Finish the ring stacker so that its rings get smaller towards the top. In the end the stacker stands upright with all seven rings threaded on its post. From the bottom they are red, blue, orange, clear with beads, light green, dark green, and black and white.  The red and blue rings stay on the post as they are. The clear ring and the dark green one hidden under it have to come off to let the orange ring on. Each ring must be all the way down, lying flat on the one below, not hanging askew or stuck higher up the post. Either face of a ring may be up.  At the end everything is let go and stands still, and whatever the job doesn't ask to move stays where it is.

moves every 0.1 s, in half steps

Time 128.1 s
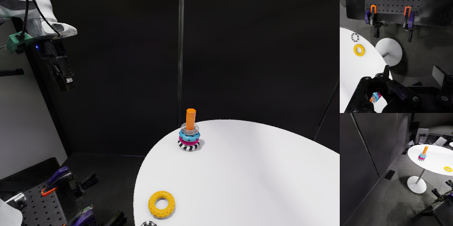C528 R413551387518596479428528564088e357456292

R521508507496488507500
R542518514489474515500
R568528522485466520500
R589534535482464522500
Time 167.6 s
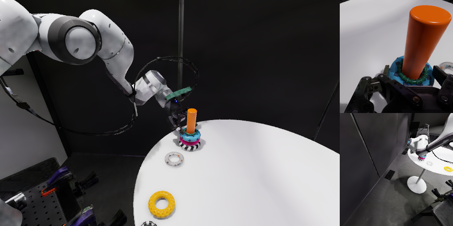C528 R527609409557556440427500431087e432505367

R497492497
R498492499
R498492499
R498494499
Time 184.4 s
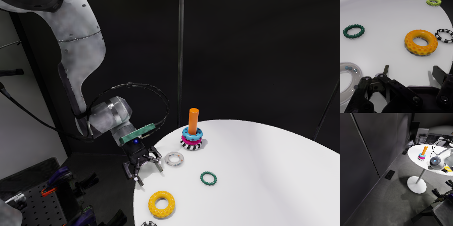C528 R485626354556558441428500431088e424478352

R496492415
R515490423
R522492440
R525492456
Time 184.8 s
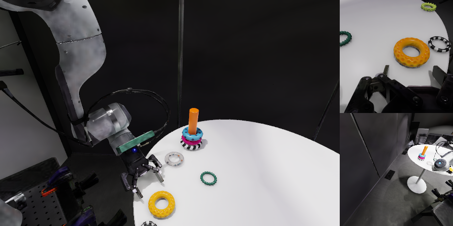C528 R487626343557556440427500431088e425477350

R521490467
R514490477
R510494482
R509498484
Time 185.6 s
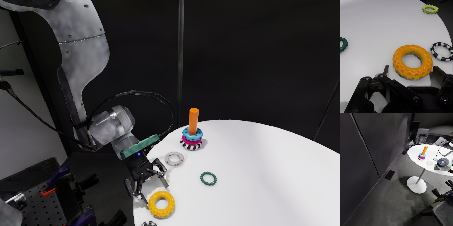C528 R491626338557556440427500431088e427477348

R506508487
R502506492
R502506494
R501504496
R501504496
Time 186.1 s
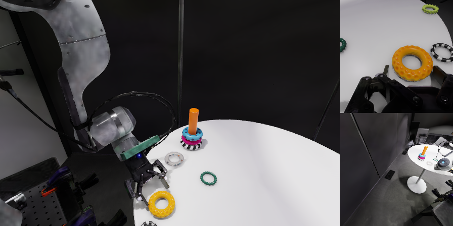C528 R492627337557556440427500431088e428478348

R501504496
R501504498
hold
hold
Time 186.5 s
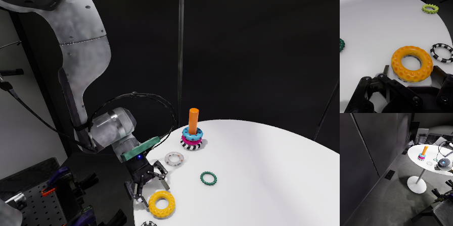C528 R492627336557556440427500431088e428478348

hold
hold
hold
hold
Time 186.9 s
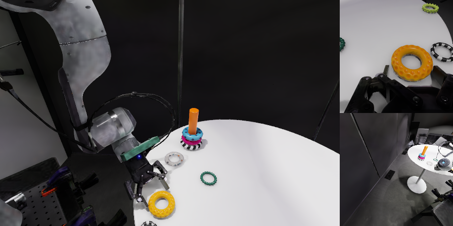C528 R492627337557556440428500431088e428478348

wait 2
R504502493
R507504485
R507504485
R504504489
R502504492500500500474
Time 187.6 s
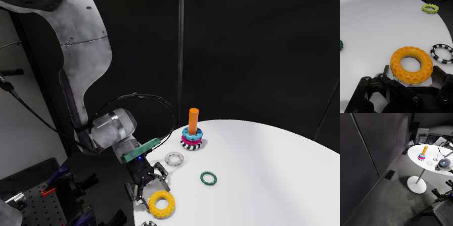C528 R492628335557556440427500431086e429478347

R501502498500500500474
R500502500500500500477
R501502498500500500479
R501502498500500500479
R500502500500500500479
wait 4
R503482505
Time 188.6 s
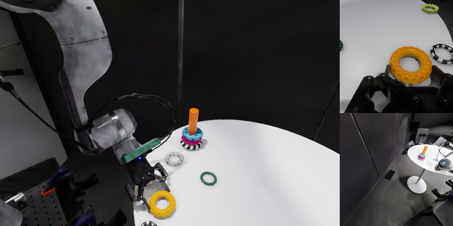C528 R492628335557556440427500431083e429478347

R505464510
R512434529
R519406546
R524378567
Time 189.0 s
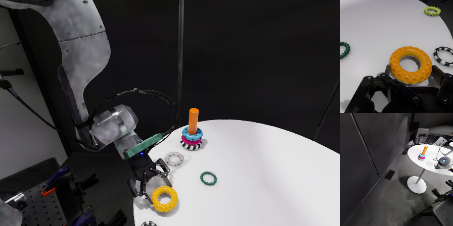C528 R495623339557557441428501431083e427476346

R527360578
R528354587
R527354586
R526360588493502502490
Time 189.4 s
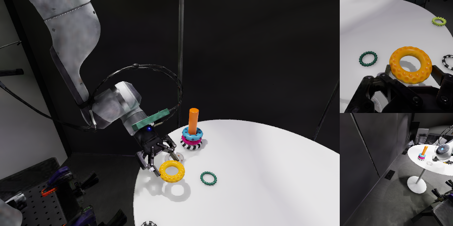C528 R502606353558558443428503430083e420468342

R528368589493502502490
R529376592493502502490
R530382594491504503490
R531390598491504503490
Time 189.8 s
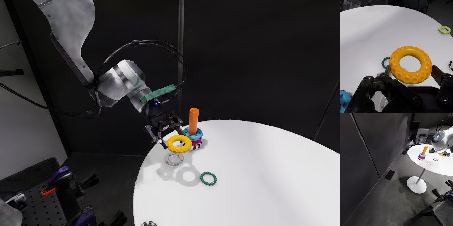C528 R508590368559557443429504430083e416466341

R532396603492504504490
R527414597492504506490
R526432588492506506490
R522448581491506508490
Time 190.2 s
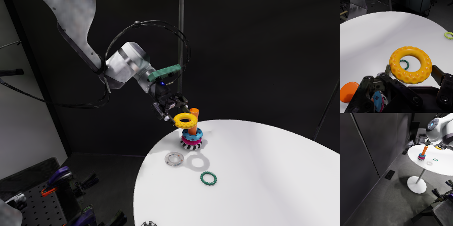C528 R515576382561556444430505429083e415467344

R524464581491506508490
R523472583493506508490
R524476588493508508490
R523488585493508508490
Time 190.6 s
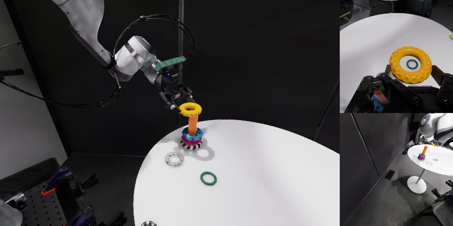C528 R520572395561556444430505429083e418472349

R518498580493508508490
R513508569493508508490
R509510557493508508490
R500508538494508511490
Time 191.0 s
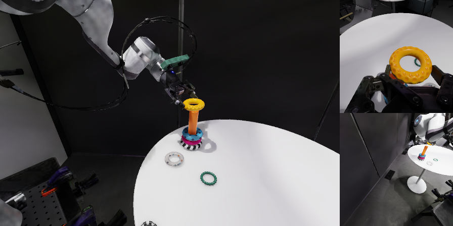C528 R525572405561555443430505429083e422480356

R497510528494508511490
R493510521494506511490
R490508518495506509490
R486508517495506509490
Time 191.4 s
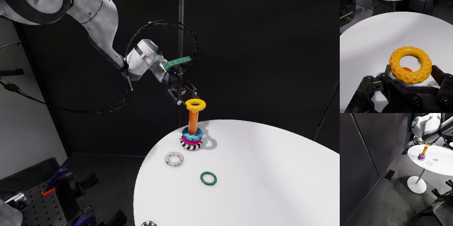C528 R527575408561555443430505429083e424484359

R485508514495506509490
R485506514495506509490
R486506512495506509490
R484504510494508511490
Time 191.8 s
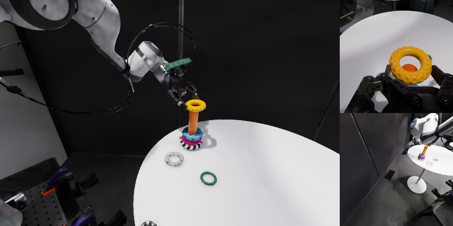C528 R528577411561555443430505429083e425487360

R484500505494508511490
R480498502494506511490
R479496500497506510490
R478494497497506510490
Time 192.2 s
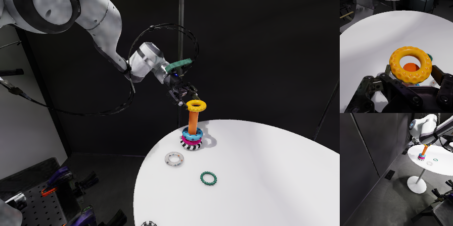C528 R528577412561555443430504429083e425488361

R478494497497506510490
R476494496497506510490
R480494498497506510490
R486496498498504506490
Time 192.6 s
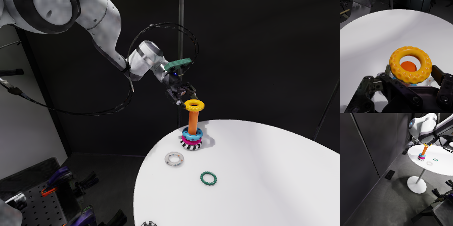C528 R526577412558556441428501431083e425488362

R495498496
hold
R501502496
R503502497
R503502497
